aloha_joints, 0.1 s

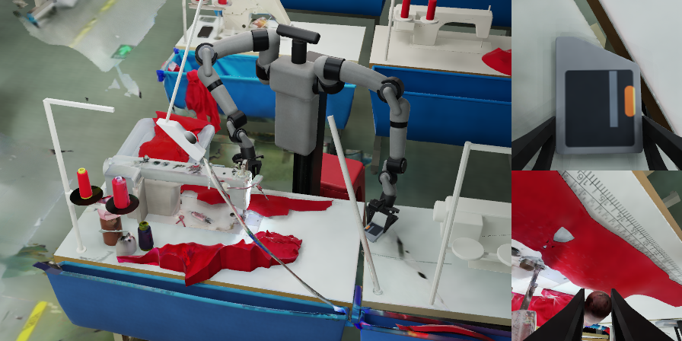R joints -82 39 -113 -115 -110 -17 -15, 292 -16 82, 27 41 -87, -91 41 -9, 22. L joints -54 86 -110 -82 78 -16 -13, 211 492 13, 49 -7 -87, -14 -99 0, 68. Camera 2014 1104 1600, -68 -44 -58, -54 84 0
[-0.935, 1.500, -1.927, -1.439, 1.368, -0.287, -0.219, 0.76, -1.426, 0.680, -1.974, -2.011, -1.916, -0.302, -0.266, 0.24]

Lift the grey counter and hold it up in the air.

[-0.933, 1.500, -1.926, -1.438, 1.371, -0.289, -0.221, 0.30, -1.383, 0.634, -1.931, -2.018, -1.879, -0.340, -0.309, 0.00]
